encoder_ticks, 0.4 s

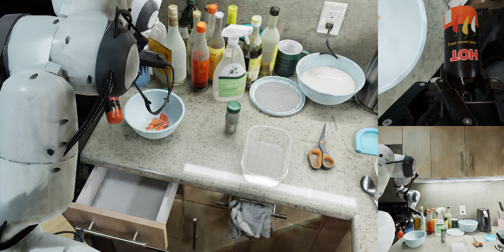R joints 28 31 8 -91 16 98 -47, 423 402 143, -52 4 -85, -83 19 52, 42. Camera -2 -335 899, 49 47 -74, 70 -72 0
2369,2406,2142,1017,2233,3161,1519,42

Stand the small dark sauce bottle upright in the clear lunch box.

2222,2240,2114,844,2326,3196,1308,2
